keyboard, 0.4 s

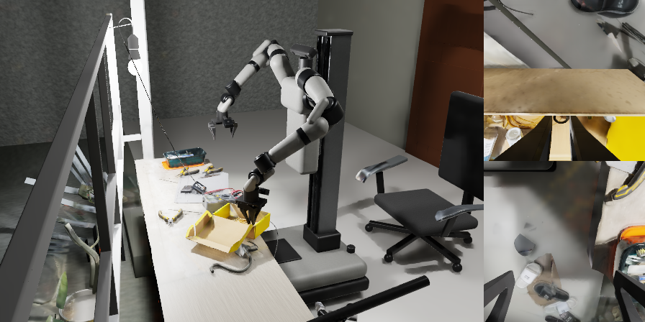R -94 677 2209, 2 100 -1, -94 1 -35, 89. L 35 795 1523, 1 100 0, 86 -1 -50, 15. Camera 816, 0 34 94, 100 0 0

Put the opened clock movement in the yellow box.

L> a5 r2 w1 z12
